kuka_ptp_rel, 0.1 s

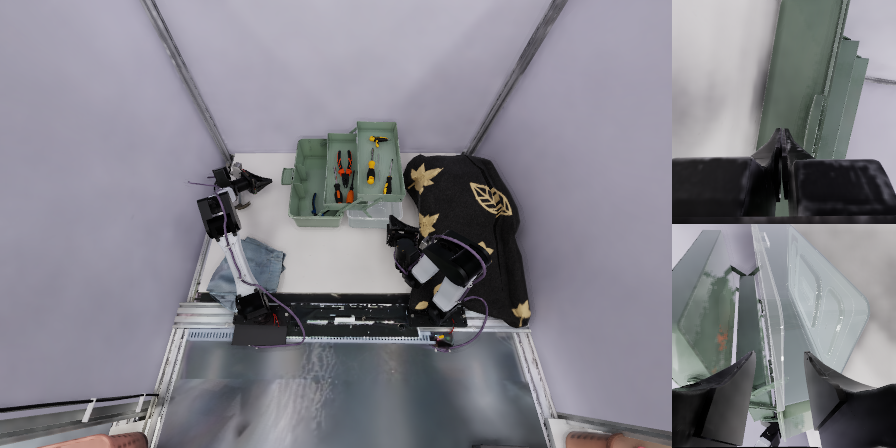R joints 36 99 11 75 41 100, 333 -167 99, 98 -10 -17, -17 4 -98, 49. L joints 22 144 101 6 64 -56, 563 351 66, 66 -71 -26, 19 -18 97, 0. Camera -177 29 982, 49 2 -87, 1 -100 -2

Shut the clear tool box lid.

R: PTP_REL {A1 -0.13, A2 -0.04, A3 -0.04, A4 0.26, A5 -0.16, A6 -0.17}
R: GRIP(8.6)
